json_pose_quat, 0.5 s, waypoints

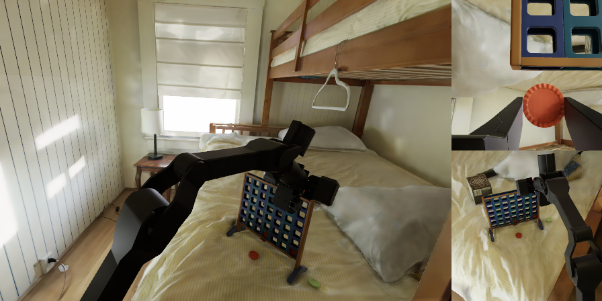R 567 -244 259, 77 -29 -58, 34 94 -1, 28. Camera -36 -271 536, 86 41 -31, 44 -90 6
{"arm": {"position": [0.567, -0.244, 0.259], "rotation": [0.452, 0.151, 0.875, -0.086], "gripper": 0.028}}

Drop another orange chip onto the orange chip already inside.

{"arm": {"position": [0.571, -0.246, 0.262], "rotation": [0.455, 0.162, 0.872, -0.078], "gripper": 0.022}}
